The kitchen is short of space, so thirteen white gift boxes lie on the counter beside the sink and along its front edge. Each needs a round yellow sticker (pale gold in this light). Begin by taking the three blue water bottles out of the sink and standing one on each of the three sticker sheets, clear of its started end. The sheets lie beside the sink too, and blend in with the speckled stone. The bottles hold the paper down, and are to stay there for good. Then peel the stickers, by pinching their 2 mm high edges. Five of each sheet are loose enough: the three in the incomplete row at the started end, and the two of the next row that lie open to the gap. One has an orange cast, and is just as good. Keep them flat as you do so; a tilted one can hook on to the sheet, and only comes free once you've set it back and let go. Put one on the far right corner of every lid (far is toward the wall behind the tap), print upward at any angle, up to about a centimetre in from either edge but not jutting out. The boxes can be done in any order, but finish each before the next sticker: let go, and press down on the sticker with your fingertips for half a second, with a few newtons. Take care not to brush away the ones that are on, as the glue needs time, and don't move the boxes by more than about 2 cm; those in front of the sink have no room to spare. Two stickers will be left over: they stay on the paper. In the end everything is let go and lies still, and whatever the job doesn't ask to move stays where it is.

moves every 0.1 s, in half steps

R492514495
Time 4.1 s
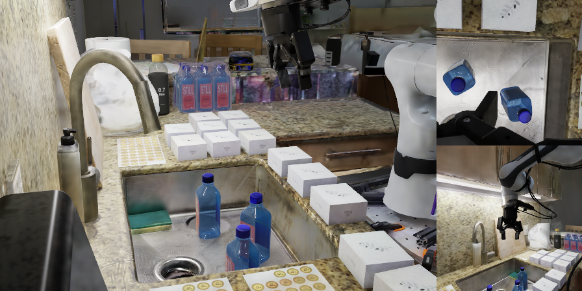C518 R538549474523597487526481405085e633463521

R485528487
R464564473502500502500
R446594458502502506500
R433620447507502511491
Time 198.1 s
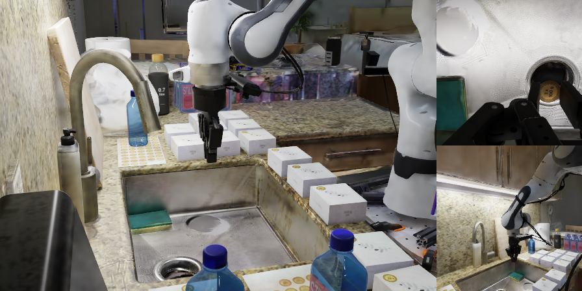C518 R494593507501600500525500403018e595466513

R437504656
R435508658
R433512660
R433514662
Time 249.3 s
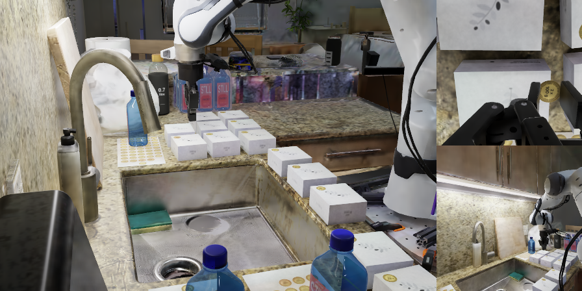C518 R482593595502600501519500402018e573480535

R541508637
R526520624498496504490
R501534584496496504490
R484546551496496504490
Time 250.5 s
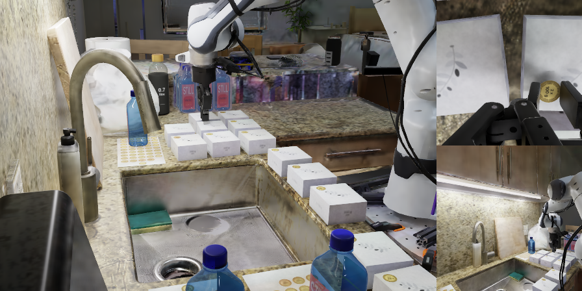C518 R489600614501600501520501402018e571484542

R482514503
R482510505
R482506505
R482504505
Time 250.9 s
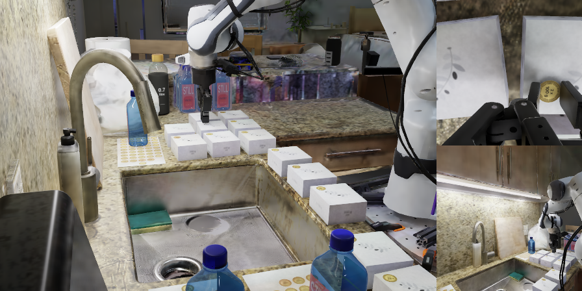C518 R489601614502600501520500402018e570485543

R482504505
R482504505
R484504505
R490504505
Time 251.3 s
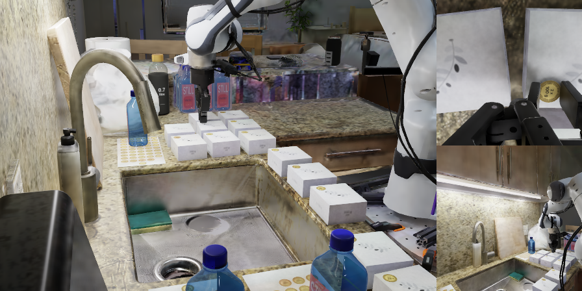C518 R488601614500600500521500402018e570486543

R496502502
R500500500
hold
R502498498
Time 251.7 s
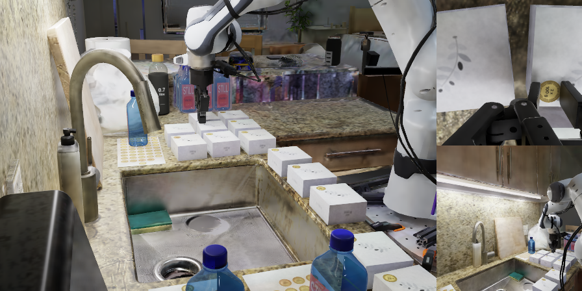C518 R487602615500600500521500402018e569487544

R502498496
R504498496
R504498498
R504498498
R504498498
R504498498
R504500498
R504502498
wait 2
R502500500500500500522
R502500500500500500522
R506488498500500500522
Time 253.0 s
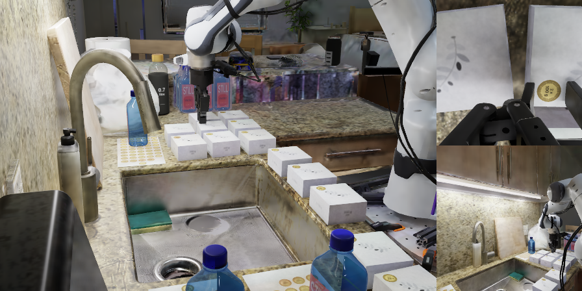C518 R487602615500600500521500402032e569487544

R508476495500500500512
R506472496
R504468498
R500476502502500500494
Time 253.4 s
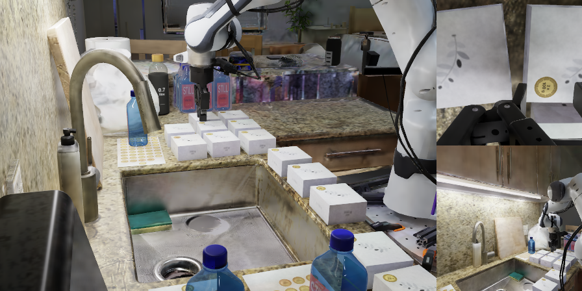C518 R487600614500600499521499402040e570486543

R499486506502500500494
R497498506502500498466
R497506508502500498472
R497510508502500498474
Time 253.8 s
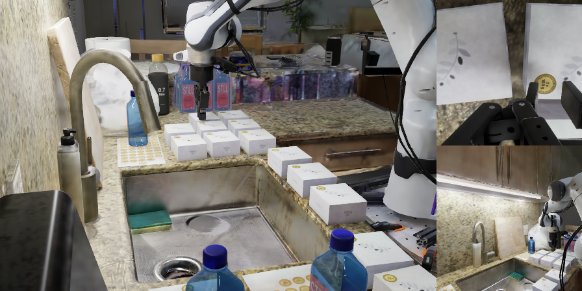C518 R487599614500600499521499402016e570486543

R497516508502500498484
R499520506502500500494
R500522506
R500524504
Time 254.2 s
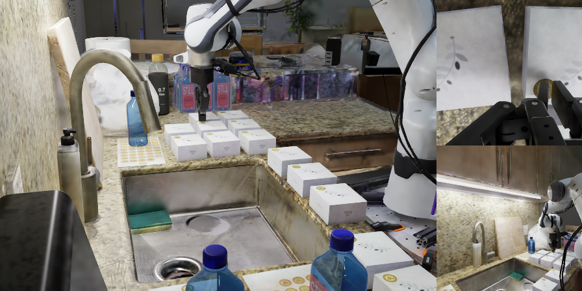C518 R487600614501600499521498402005e570486544

R498520504
R496516504
R496510504
R496510504
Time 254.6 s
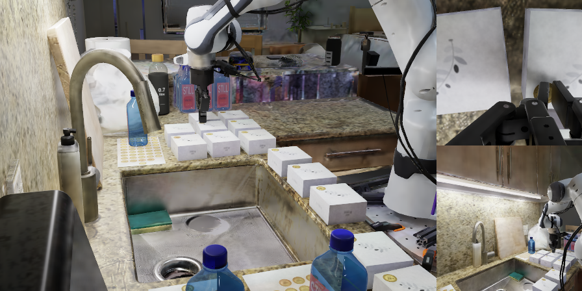C518 R487601614501600499521499402005e569486544

R496510504
R498510502
R500510500
R500510500
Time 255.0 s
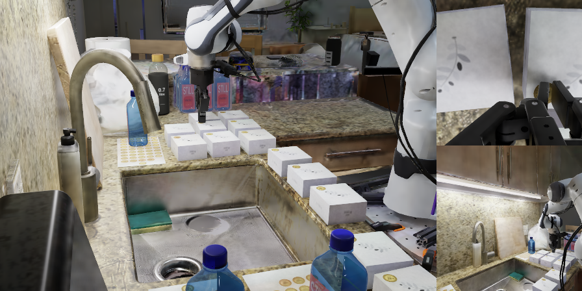C518 R487601615500600500521500402005e570486543

R502510500
R502510500
R502510500
R502510500
R502510500
R502510500
R502510500
R502510500
R502490496
R501470492
R486452455
R471436418
R453438371500500498514
R446450338500502496507
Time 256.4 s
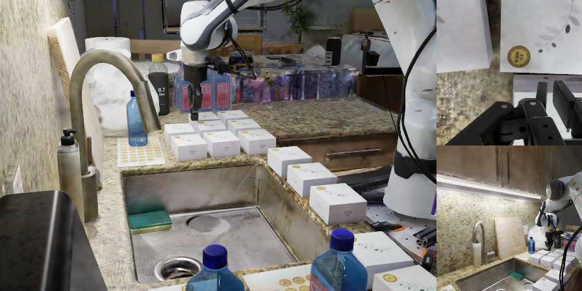C518 R480597605497600499522500402012e570484540

R449464324500502494513
R453476325501502492500
R454480335503502492516
R453480345503502492509
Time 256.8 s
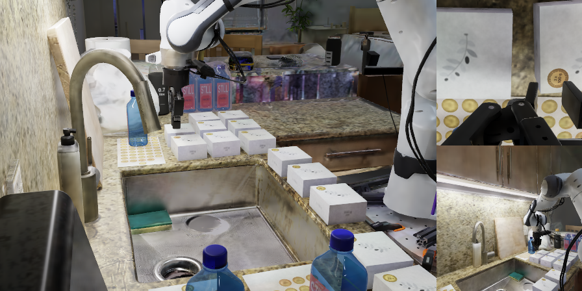C518 R469596580497600498523498403022e569483532

R440480358505504494515
R425478372505504494508
R416492405505504494509
R410514431505504494500
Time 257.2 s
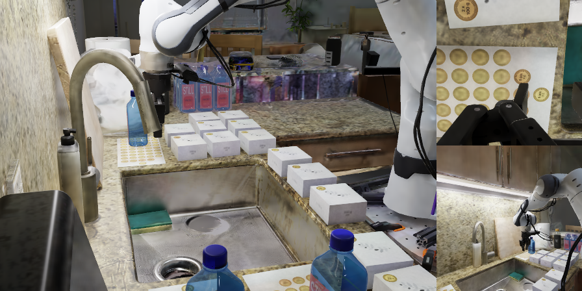C518 R458595556497600497523498403037e566484525

R427558468507504491500
R447594492507504491500
R468594507507504491500
R477578512507504493500
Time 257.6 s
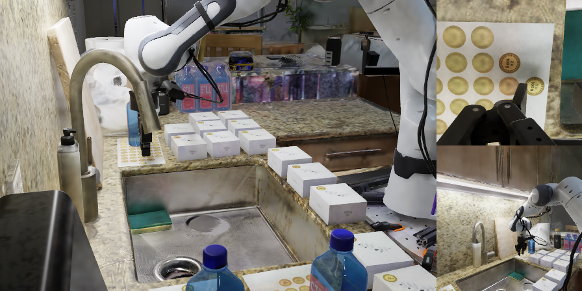C518 R451608550499600497522498403039e557493524

R481540512506502498500
R483506509
R485486507
R489480507
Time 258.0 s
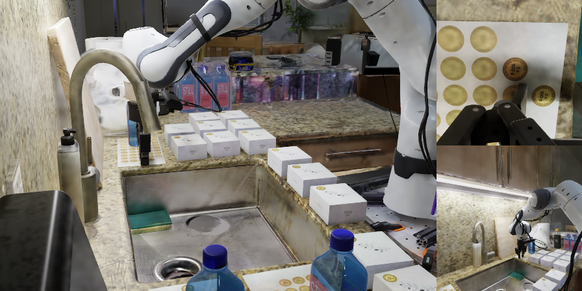C518 R450612551499600498522498403039e555496525

R491488507
R495496506
R497500506
R499504506
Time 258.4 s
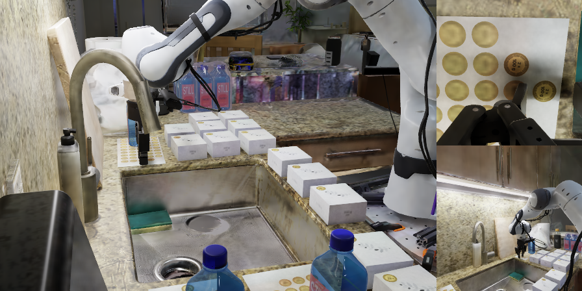C518 R449612551499600498522498403039e555496525

R497504506
R497504506
R497502506
R495500506
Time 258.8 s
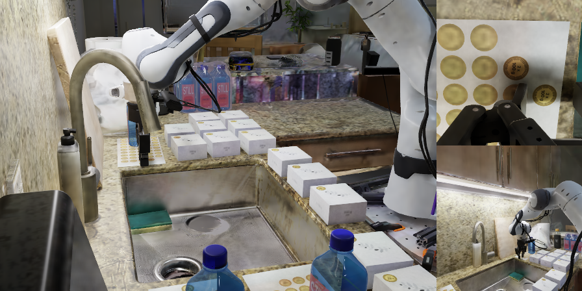C518 R449613551499600498522498403039e554497525

R495498506
R495496506
R495496506
R495498506
R496500504
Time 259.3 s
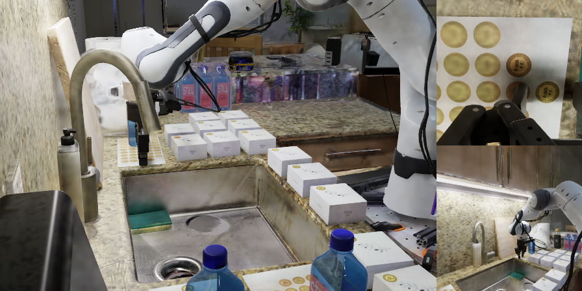C518 R449613551499600499522499402039e554497525

hold
hold
hold
R504498498
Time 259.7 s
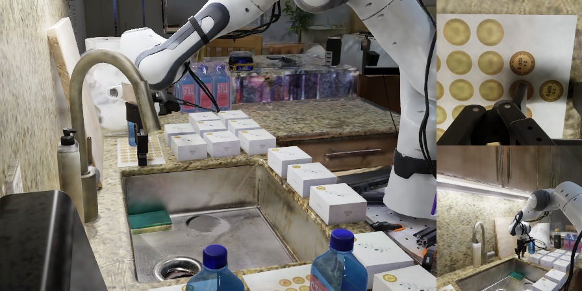C518 R448613552499600500521500402039e554498525

R504496498
R504496498
R504498498
hold
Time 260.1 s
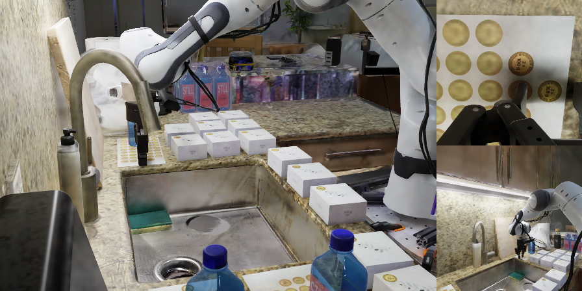C518 R448613552500600500521500402039e554498525

hold
R502500500500500500469
R502502500500500500469
R502502500500500500472
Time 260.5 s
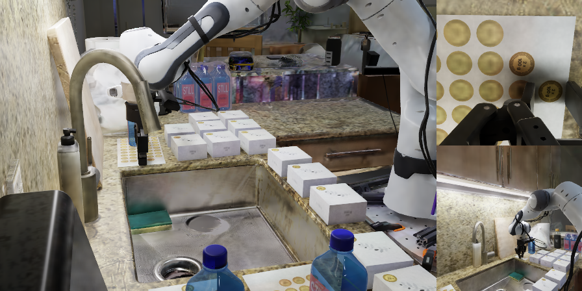C518 R448613552500600500522500402022e554498525

R502502498500502500482
R502502500500502500491
R502502500500500500491
R508492499500500500491
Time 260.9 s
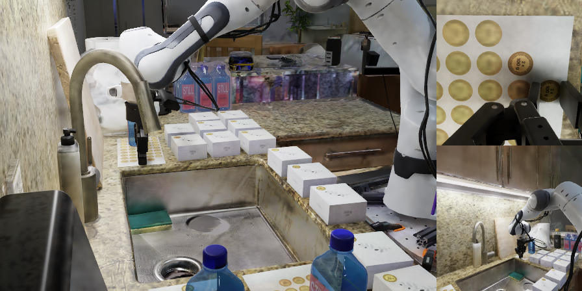C518 R448613552500600500521500402018e554497525

R516482497
R516468497
R516454497
R516436497
R516424497
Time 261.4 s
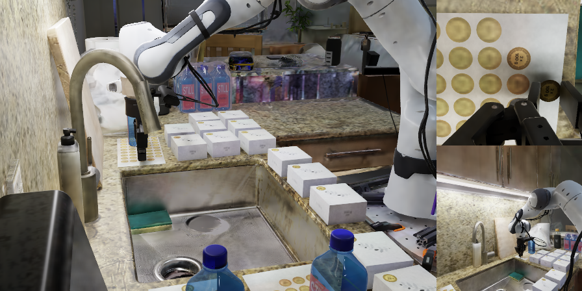C518 R448608551500600500521500402018e555496525

R516422499
R516426501
R514442501
R514454503
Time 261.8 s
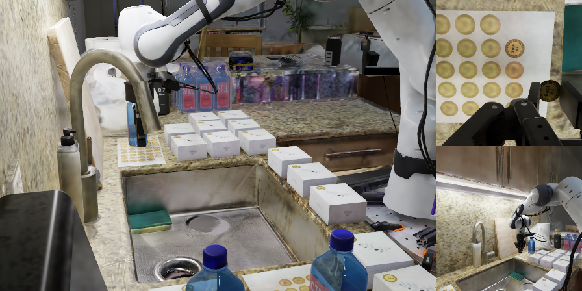C518 R449599551500600499521499402018e558492524

R512472503
R512482503
R510488503
R510490503
R510490503
R510490503
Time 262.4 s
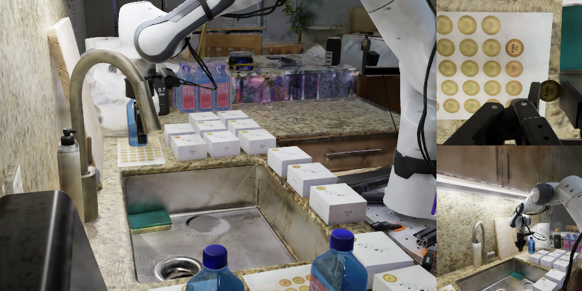C518 R449597551500600499521499402018e559491524

R510490501
R508492499
R508494497
R506498496
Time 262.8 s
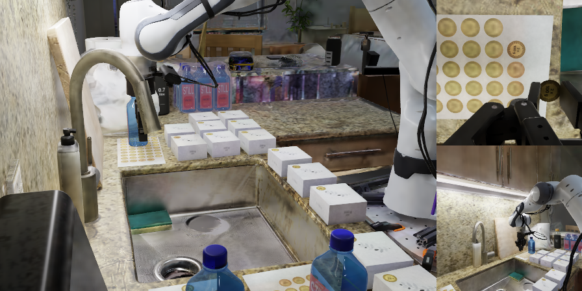C518 R450596552500600500521500402018e559490524

R504502498
hold
hold
hold
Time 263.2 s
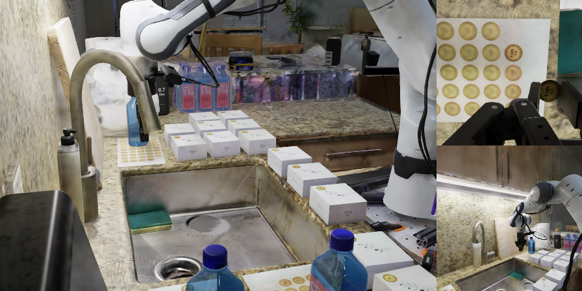C518 R451596551501600500521500402018e560490524

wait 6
R509498511
R524496524
R556492552
R587486575
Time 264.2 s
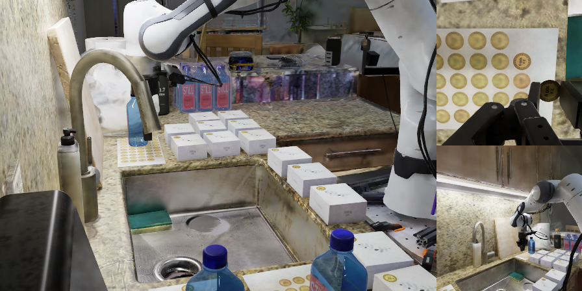C518 R454596555501600501520501402018e562488525

R605482602
R612480617
R597482630
R580488638
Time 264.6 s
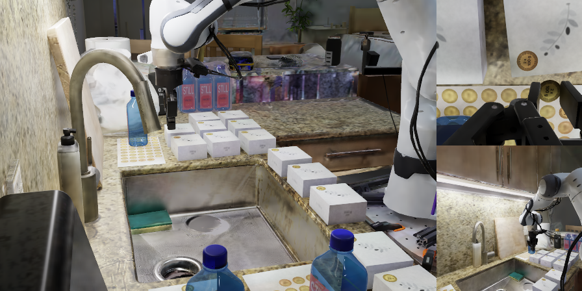C518 R468593575501600501519501402018e568482529

R554494642498496502490
R532500646496496502490
R518502649496496502490
R505504654496496502490
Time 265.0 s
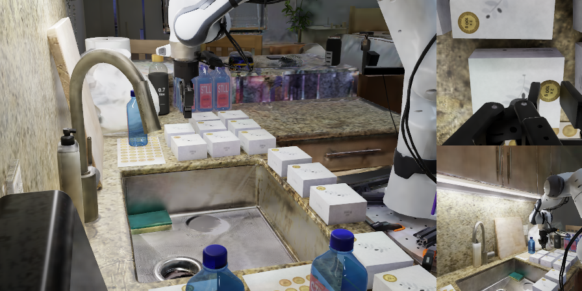C518 R477592598501600503519502402018e571483537

R497508657494496502490
R491512657492496501490
R489516657492496501490
R487518660492496501490
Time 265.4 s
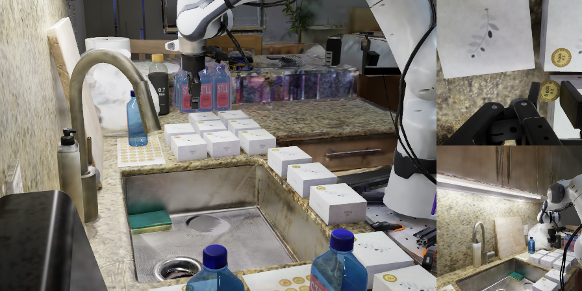C518 R481591622501600503519502402018e568489546

R484530642492494503490
R480540624492494503490
R475550582492494503490
R470554547492494503490
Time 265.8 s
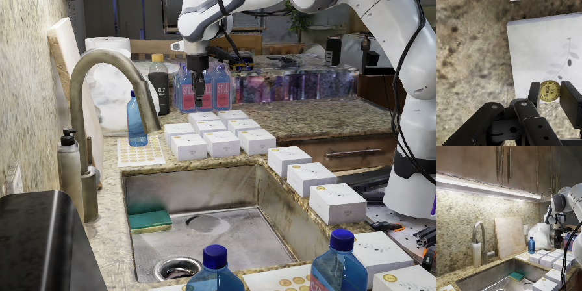C518 R483594639502600503519502402018e565498555

R467542517492494503490
R468528501492496505490
R474514496492496505490
R478506496492496505490
